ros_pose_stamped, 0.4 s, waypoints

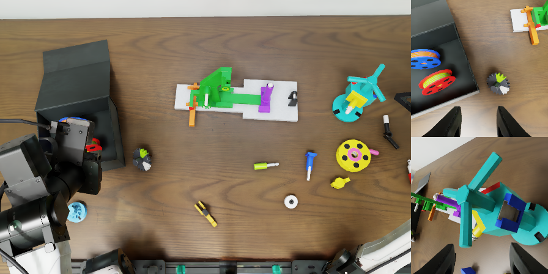R 393 -409 177, 56 69 -47, 25 -67 -69, 42. L 234 277 260, 65 -10 -75, -16 -99 -1, 27. Camera 42 40 915, 33 2 -94, 0 -100 -2
right_pose: {position: {x: 0.3931, y: -0.4090, z: 0.1773}, orientation: {x: -0.856, y: 0.007, z: -0.324, w: 0.403}}
right_gripper: {position: 0.0417}
left_pose: {position: {x: 0.2343, y: 0.2774, z: 0.2604}, orientation: {x: 0.933, y: -0.078, z: 0.350, w: 0.025}}
left_gripper: {position: 0.0266}

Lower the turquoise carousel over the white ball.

right_pose: {position: {x: 0.3925, y: -0.3936, z: 0.1849}, orientation: {x: -0.848, y: 0.003, z: -0.327, w: 0.417}}
right_gripper: {position: 0.0425}
left_pose: {position: {x: 0.2333, y: 0.2770, z: 0.2623}, orientation: {x: 0.933, y: -0.077, z: 0.350, w: 0.025}}
left_gripper: {position: 0.0270}
